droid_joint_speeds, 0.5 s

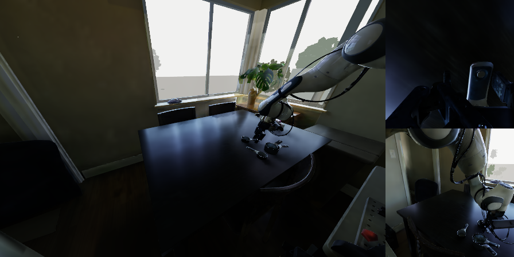R joints -36 59 10 -90 8 149 -84, 617 -278 20, 12 18 -98, -72 69 4, 56. Camera 186 503 504, 79 -41 -46, -47 -89 0

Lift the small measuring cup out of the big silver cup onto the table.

[0.00, 0.00, 0.00, 0.00, 0.01, 0.00, 0.00, 0.36]
